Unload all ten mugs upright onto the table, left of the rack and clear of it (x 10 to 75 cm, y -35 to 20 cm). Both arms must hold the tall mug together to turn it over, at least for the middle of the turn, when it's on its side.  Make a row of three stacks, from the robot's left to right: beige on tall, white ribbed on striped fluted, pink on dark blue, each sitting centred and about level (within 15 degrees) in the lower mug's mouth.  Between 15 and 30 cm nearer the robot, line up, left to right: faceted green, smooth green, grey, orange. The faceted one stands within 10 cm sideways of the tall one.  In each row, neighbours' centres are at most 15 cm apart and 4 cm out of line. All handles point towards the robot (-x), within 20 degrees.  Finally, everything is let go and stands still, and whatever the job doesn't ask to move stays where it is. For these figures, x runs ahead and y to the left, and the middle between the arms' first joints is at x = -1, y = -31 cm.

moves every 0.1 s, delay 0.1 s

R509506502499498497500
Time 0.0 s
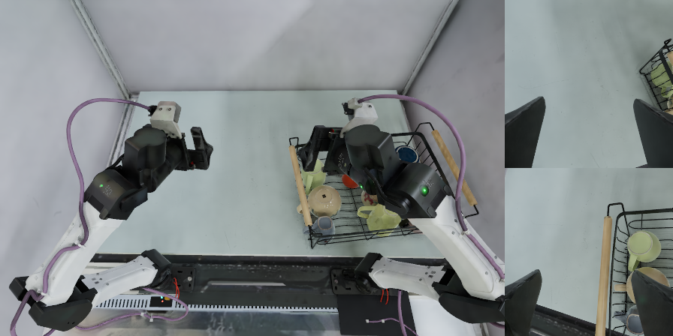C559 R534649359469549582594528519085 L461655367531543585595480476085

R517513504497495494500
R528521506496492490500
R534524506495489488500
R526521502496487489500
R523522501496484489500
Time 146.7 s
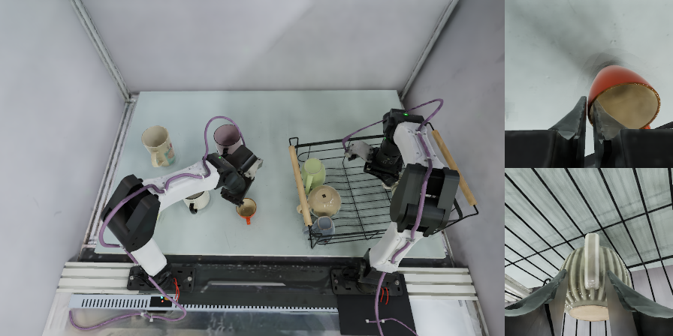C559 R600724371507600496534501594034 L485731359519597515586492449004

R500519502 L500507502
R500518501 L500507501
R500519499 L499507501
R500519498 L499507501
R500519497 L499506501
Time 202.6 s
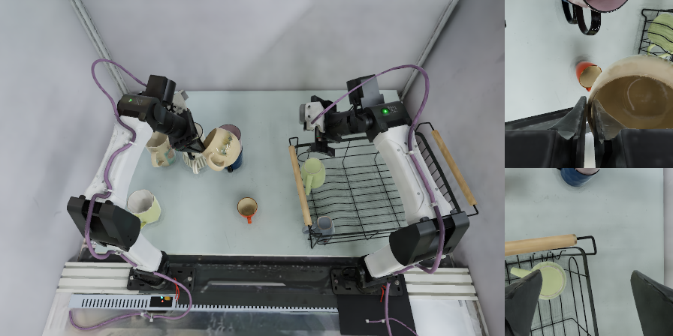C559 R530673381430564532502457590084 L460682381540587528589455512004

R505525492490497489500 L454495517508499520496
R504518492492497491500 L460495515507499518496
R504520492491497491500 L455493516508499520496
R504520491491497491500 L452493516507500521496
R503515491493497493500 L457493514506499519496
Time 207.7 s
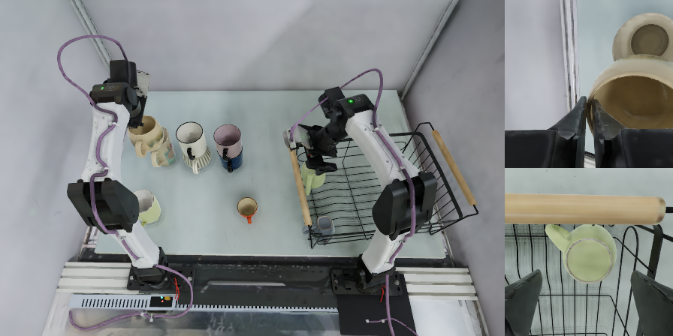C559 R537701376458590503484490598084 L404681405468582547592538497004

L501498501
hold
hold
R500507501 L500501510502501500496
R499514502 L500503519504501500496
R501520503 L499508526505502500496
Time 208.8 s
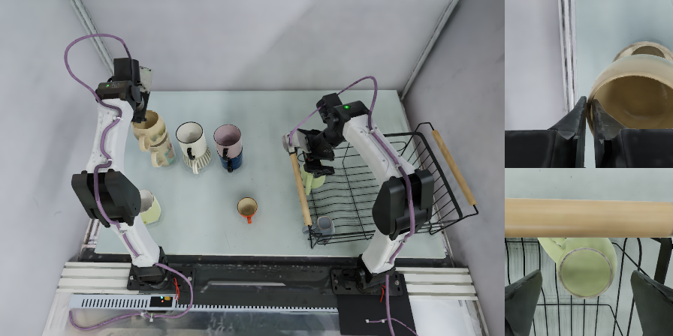C559 R536708377457590503484489598084 L404684414469580551593538498004

R504516500 L499516511
R505517499 L499516510
R506517498 L499517508
R506516499 L499517506
R506516498 L499516505
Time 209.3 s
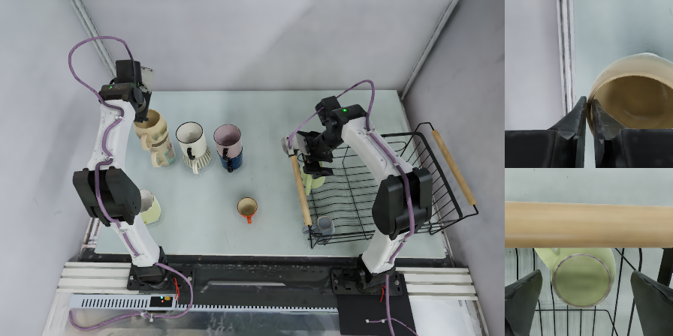C559 R536710378457590504483488598084 L404687416469579553593538498004

R507516499 L499514504
R507516499 L499512504
R507514498 L499510504
R507511497 L499507503
R506509497 L500505502
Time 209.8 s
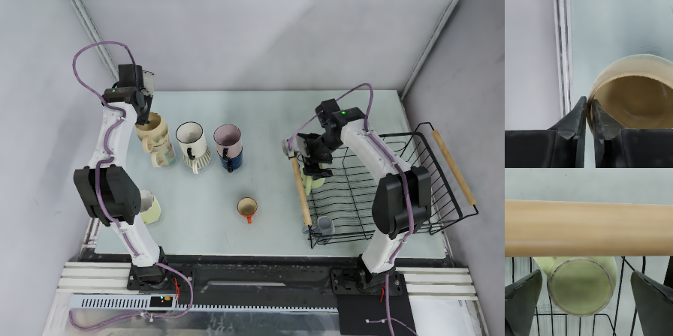C559 R536714379456590504483487598084 L403691417469579552593538498004

R506508497 L501504502
R506508496 L501504502
R507508496 L501504502
R506507496 L501504501
R504504498 L501504501
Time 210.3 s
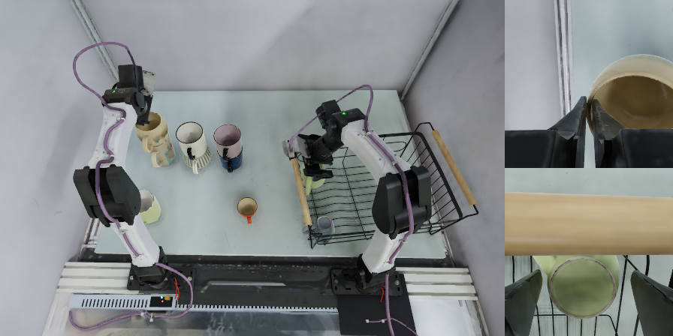C559 R537715378457590504484488598084 L403691417469579553592538498004

R501502499 L501504501
L501504501
L501504500
L501504499
L501504499
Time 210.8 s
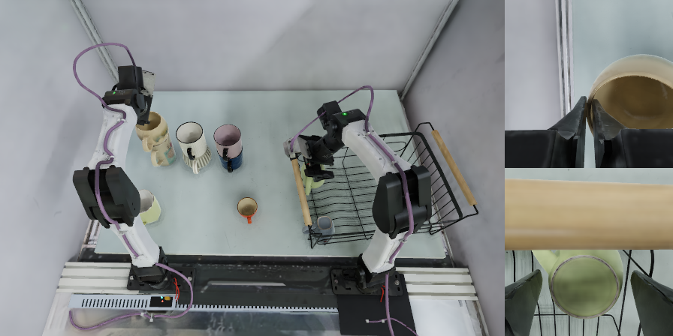C559 R538716378457590503484489598084 L403691418469578555592538499004

L501504499
R500500499500500500473 L501503499499501500528
R500500499500500500473 L500502500499500500528
R500500499500500500481 L500500500500500500524
R500500500500500500485 L500497500
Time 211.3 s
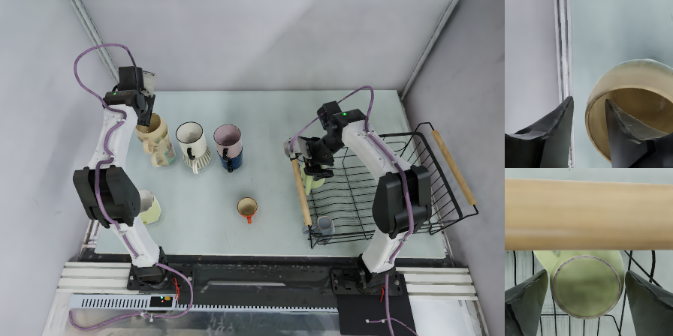C559 R538716378457590503484489598073 L403692418469577555593538499030

R500500500500500500485 L504486500
R500500500500500500485 L508476499
R499485502501500501490 L513467497500500498500
R498471504 L516464494500500496500
R500457504 L523476489499501493500
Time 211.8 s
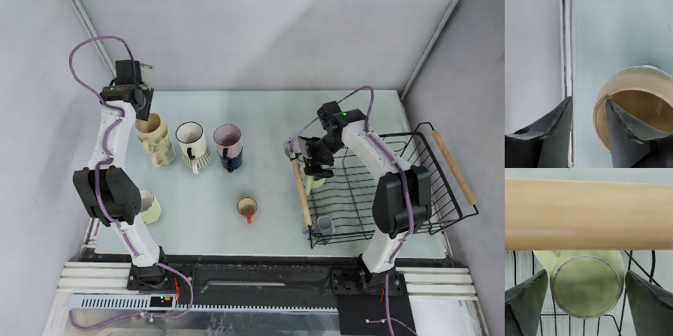C559 R538716378457590503484489598073 L404686420469576558593538500031

R501444505503500501490 L528488487498502490500
R503443501503500501490 L529496486497502488500
R508445493502503502490 L533495485499503486500
R511447489502505503490 L536491485502503484500
R513448486502507504490 L539487484503504483500
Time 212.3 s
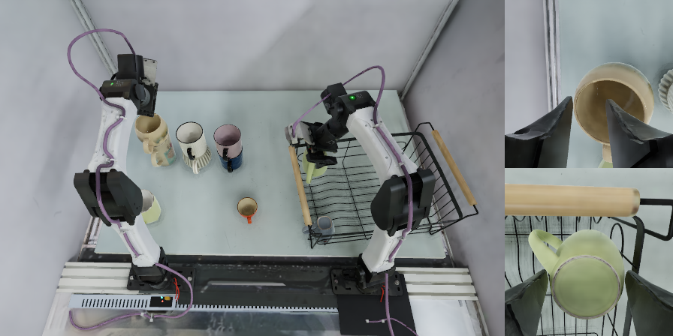C559 R538700380456590506485487598073 L412681419478577560596528499031

R512442486504510506490 L542486481504504482500
R510435486507512509490 L543486482505504481500
R509431486509514510490 L542489483505504481500
R503429487509516513490 L543490485506504479500
R496430488508518515490 L545489486506504478500
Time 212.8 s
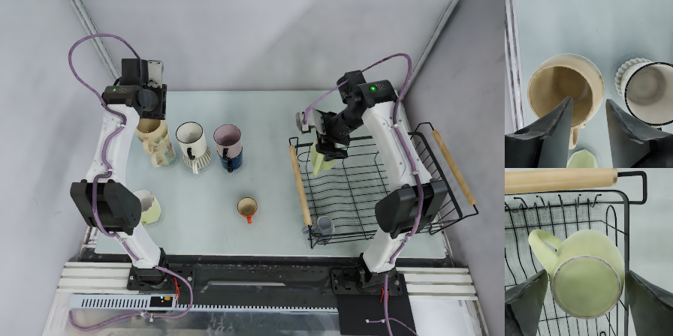C559 R543685379454588513496483598073 L425680414496578563600509495031

R493441490506515514490 L539489488506504480500
R482448490502515516490 L538488488506505480500
R473451490500515517490 L538489487507505479500
R470455490499513517490 L534490488506505480500
R461458490497513519490 L538489486506506478500
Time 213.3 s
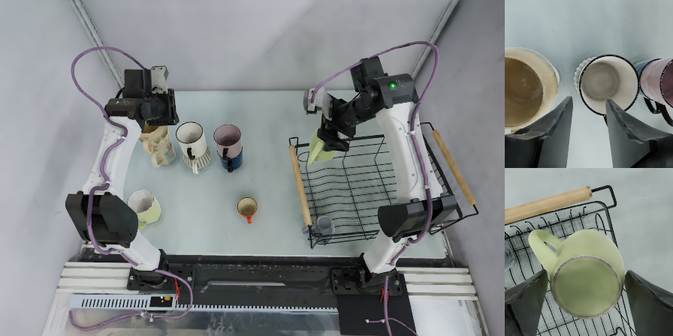C559 R541671379447581524515481597073 L435681410514574566599489492031

R453462490495512521490 L539488486507506476500
R461468494496510519490 L533489487506505480500
R459469496496510521490 L535489485506506478500
R459469498496511523490 L537487485507507476500
R457472496494511526490 L541491480506508473500
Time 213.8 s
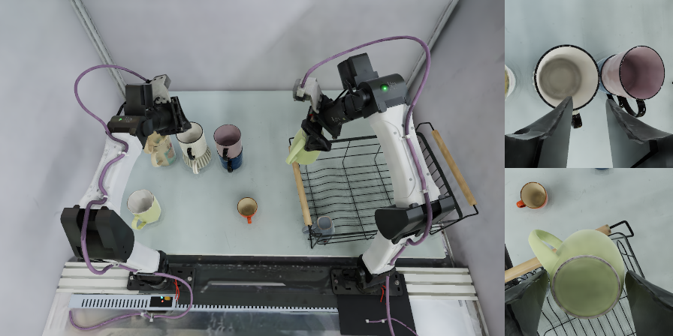C559 R528664376437575523532498595073 L446683404534565568593465487031

R456473492493510528490 L542490478506509471500
R461469490494509530490 L543487478506510470500
R465465490496509531490 L541485477506510470500
R468464490497508532490 L540484476506511470500
R470464489497507532490 L539483474505511470500
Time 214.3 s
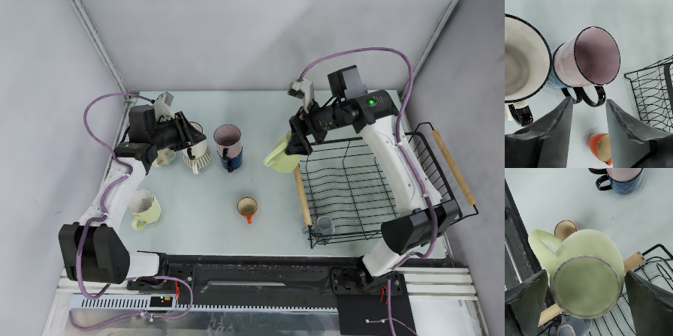C559 R517667373425563521544524586073 L458687395557549566576438480031

R474463488497507532490 L538481472505512470500
R476461488497506532490 L537480470504512470500
R480461487497506532490 L535478467504513470500
R482460486497506532490 L532477465503513471500
R486460485497506532490 L530474463503514471500
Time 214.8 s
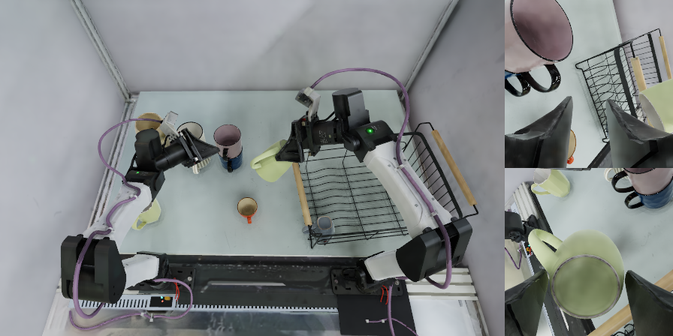C559 R512669369414545523546550574073 L469688384576526560549417474031

R489459485497506531490 L528473461503514471500
R491457485497506531490 L526472458502514472500
R493457485497506531490 L524472457502514473500
R496457486498506530490 L520470458502514475500
R497457487499505528490 L517470462502512477500
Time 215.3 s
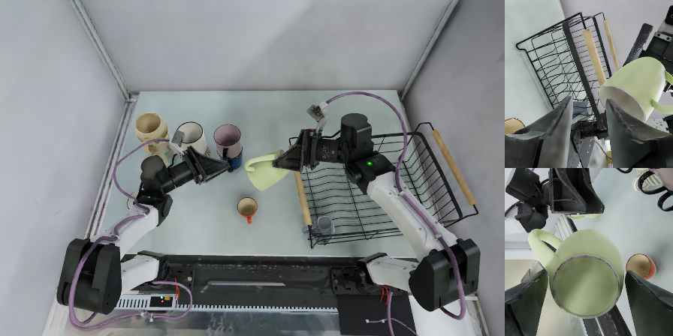C559 R510670363407525528537573557073 L479686370587501549517405473031

R498456489501504525490 L513473468501510480500
R498456493505503520490 L508477479501507486500
R500459494507503517490 L508481486501505489500
R500461495507503515490 L510485491500504492500
R501465494507504514490 L512491491499504493500
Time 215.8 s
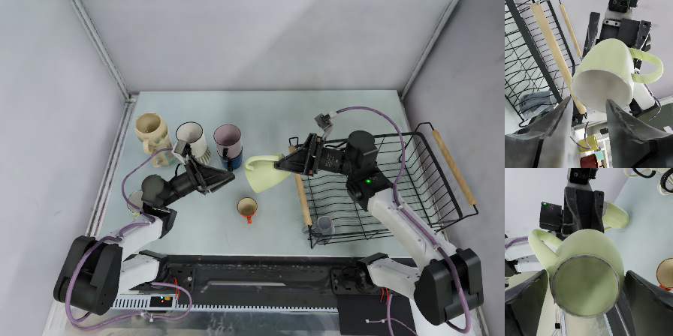C559 R511668360405510530524584548073 L483679359591483538495405470031

R501467495507504513490 L511494495497502494500
R501467496507504513490 L508494498497500494500
R501467496507504512490 L507494499497499495500
R501468497507505512490 L507494500497499495500
R501468497507505512490 L508495500497499495500
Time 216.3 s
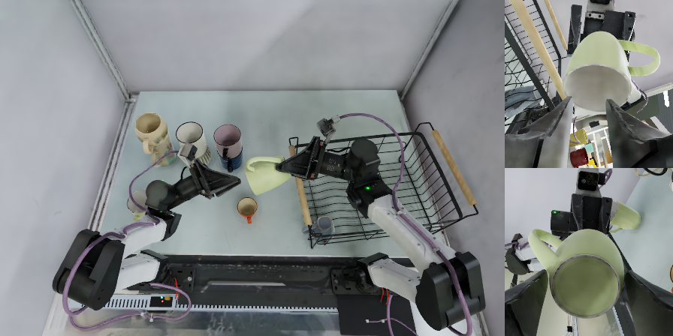C559 R511668358405505531518588544073 L487677355592478533487405471031

R501468498508505511490 L506497502497499496500
R500468500509504509490 L504499504497498498500
R500468501510504508490 L501498506498498499500
R500468501510504508490 L501498506498498499500
R500469501510504507490 L501498505
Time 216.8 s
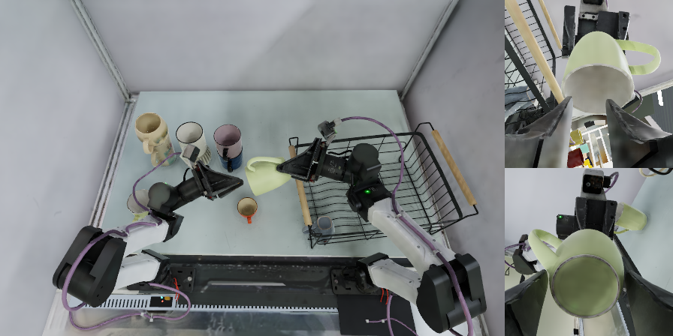C559 R511667358405502531515590542073 L488677354591476532484405472031

R501471501510504506490 L501499505
R501476501509503505490 L501499505
R501482502507502504490 L502499504
R500488502505501502490 L502499503
R500493502 L501499502
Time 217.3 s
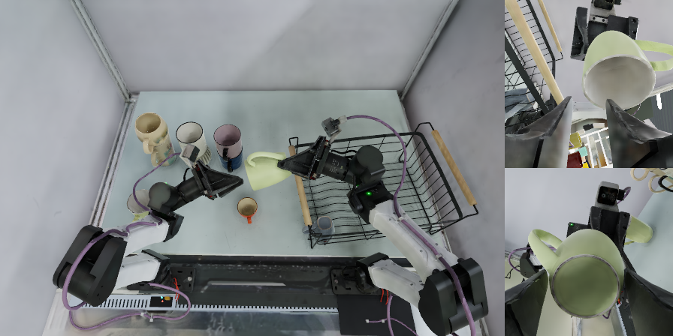C559 R512661358406494534512587548073 L488677354591475534484405473031

R499496501 L501499502
L501498501
L500498501
R500503501 L500498501
R500503501 L500498501
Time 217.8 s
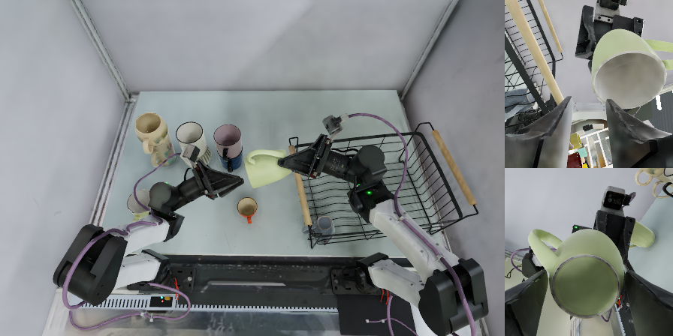C559 R511659358406493534511586550073 L488677355591475535484405474031

R500503501
R500503501
R500503501
R500503501
R500502501
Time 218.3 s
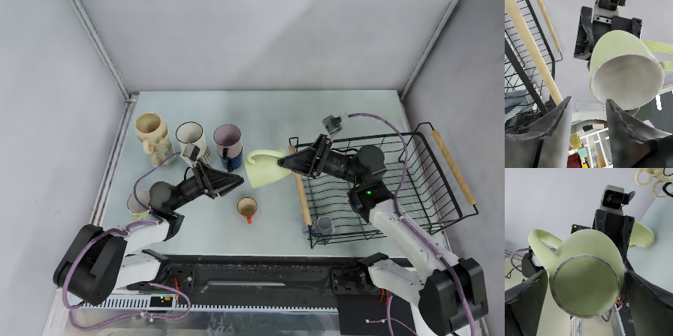C559 R511659358406493534511586550073 L488676355591475534484405473031

hold
hold
hold
hold
hold
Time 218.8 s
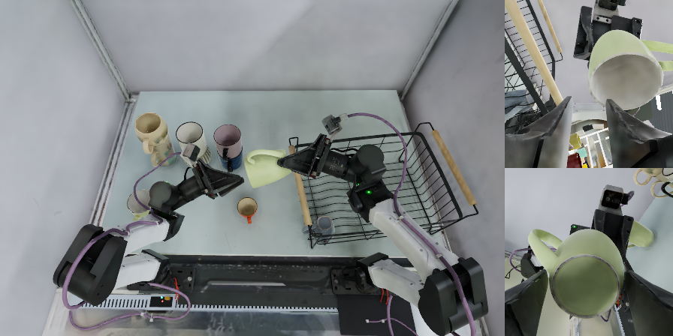C559 R511659358406493534512586550073 L488677355591475535484405474031

hold
hold
L510497500501501501513
L517495501501501501513
L518495502501501501509
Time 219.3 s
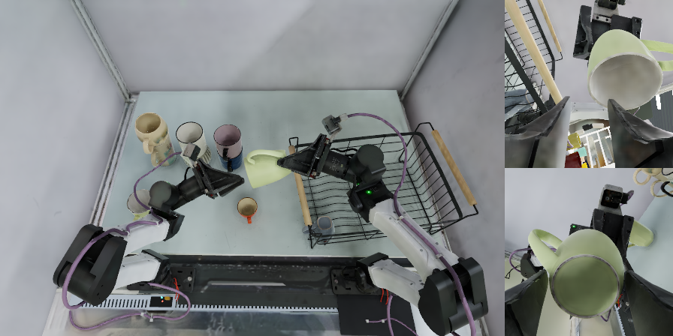C559 R511659358406493534512586549073 L490676355591475533484405474039

L516498506
L513501509500497502500
L513500509501496502500
L512499508501496501500
L510500508501496501500
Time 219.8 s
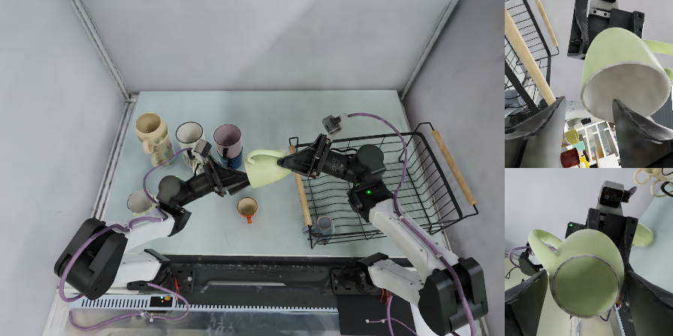C559 R511659358406493534512586549073 L496674354593476529484405474044

L509501508501496501500
L509501508501496501500
L509499508501496500500
L507500507501496500500
L503500506501496500500
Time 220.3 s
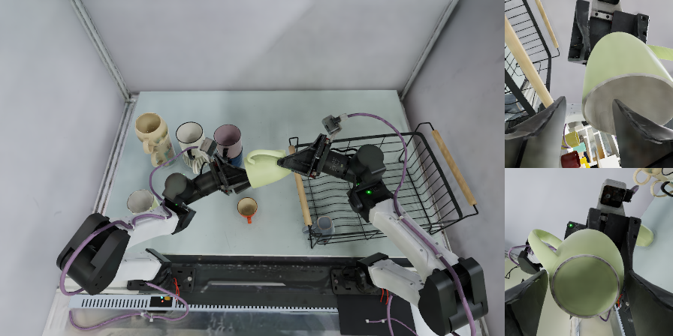C559 R511659358406493534512586549073 L500674355593477530484405474044

L501500505502496500500
L500500505502497500500
L500500504502497500500
L500500504502497500500
L500499503502497500500
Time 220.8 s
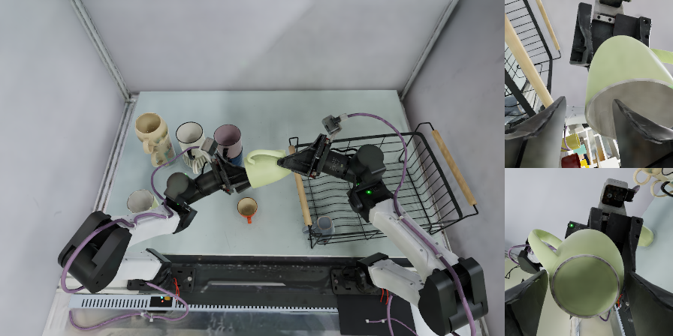C559 R511659358406493534512586549073 L500674356592477531485405474044

L500499502
hold
hold
hold
hold
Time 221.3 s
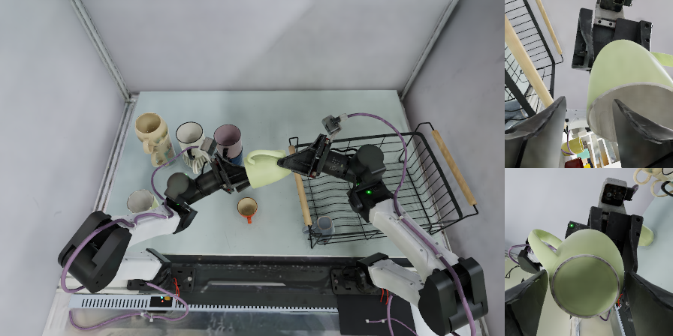C559 R511659358406494534512586549073 L500674357592477533486405472044

hold
L500499499500501500460
L500499499500501500460
L500499499500501500469
L500499499500501500495
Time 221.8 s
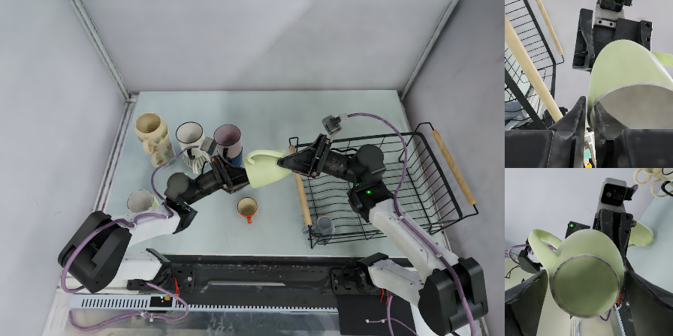C559 R511659358406494534512586549073 L500674357592477533486405471005

L500499499499501500495
L500499499499501499495
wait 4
R500500500500500500514
R500500500500500500513
R500501500500500500511
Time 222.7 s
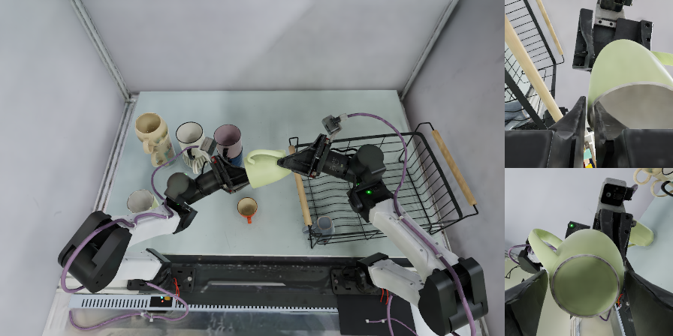C559 R511659358406493534512586550078 L501674357592477533486405472005

R500504500 L499498500502499500495
R509503502 L499497500503499500495
R519500503499499500500 L499497500503499500495
R532498507497500499500 L491500499504499502495
R541497509496501499500 L483503498505500504495
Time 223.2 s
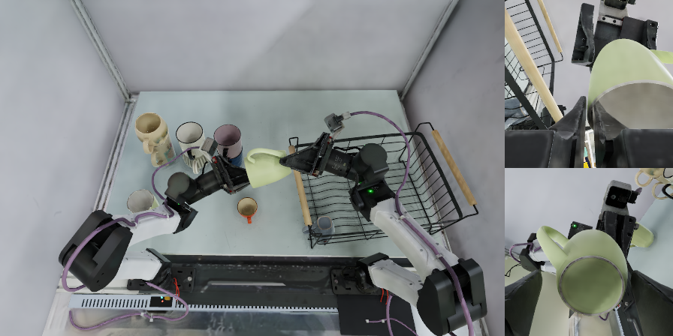C559 R514658359406492534512585551084 L501675357592478532486404474005

R532497504495499499500 L483504496505501504495
R525502505490500497500 L482508499507502510495
R519506508485502495500 L486517498508505516495
R514513514480505493500 L488524501510506522495
R511521518477508492500 L490522503512508524495
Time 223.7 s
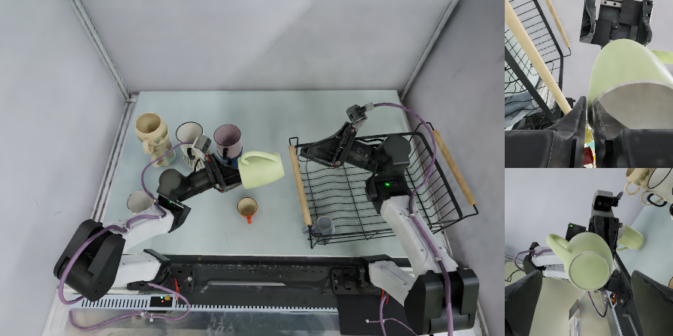C559 R526654363408495539516586548084 L495676357594483529493406468005

R504530517474508490500 L491521503514509525495
R503535519472510489500 L490523502514510525495
R502537517472512488500 L488527500514511525495
R502538514472513487500 L487530499513511524495
R502539509473512486500 L486530497512512523495
